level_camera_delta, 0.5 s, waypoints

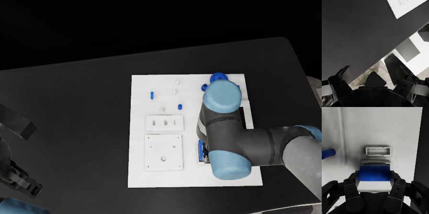R 126 840 327, 0 100 0, 1 0 -100, 55. L -270 584 164, 2 100 1, 86 -1 -50, 85. Camera 900, 0 88 48, 100 0 0

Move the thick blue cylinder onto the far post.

R500502500500500500460
